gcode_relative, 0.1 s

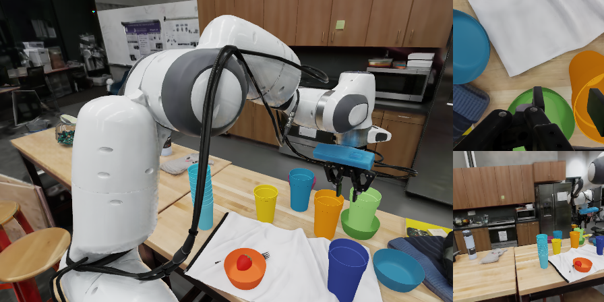R 566 -257 203, -3 -7 -100, 23 97 -8, 42. Camera -131 -300 660, 76 48 -43, 51 -86 -5

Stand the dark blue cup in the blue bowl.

G91 G1 X-14.3 Y0.5 Z0.8 A-0.2 B-0.1 C-0.9 S42.2
